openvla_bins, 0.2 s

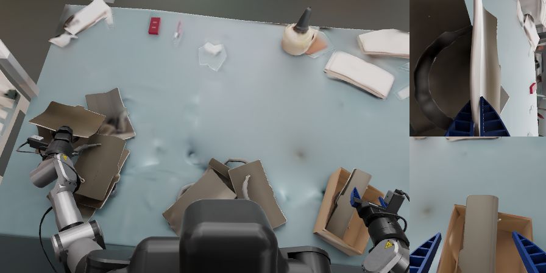R 564 205 1067, 18 -46 87, 93 36 -1, 89. L -547 -24 1239, -19 -49 85, 16 -87 -47, 5. Camera 1252, 1 -41 -91

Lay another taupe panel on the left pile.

128 128 128 128 128 128 223 128 137 145 128 128 128 0
